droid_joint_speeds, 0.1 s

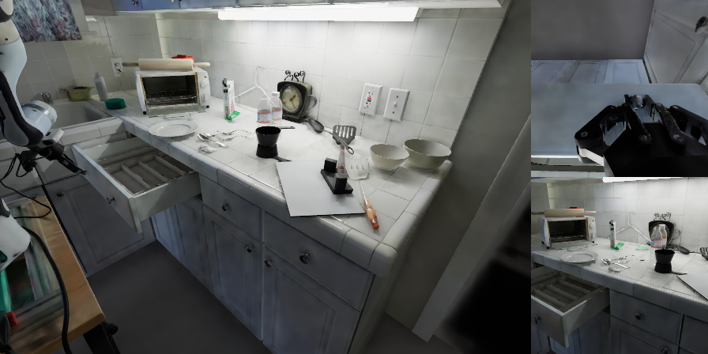R joints 57 38 6 -125 -80 152 137, 269 464 -136, 45 -1 -89, -2 100 -2, 32. Camera 133 -776 419, 62 60 -51, 70 -71 1

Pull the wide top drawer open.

[0.02, -0.01, 0.02, -0.02, 0.02, -0.01, 0.02, 1.00]
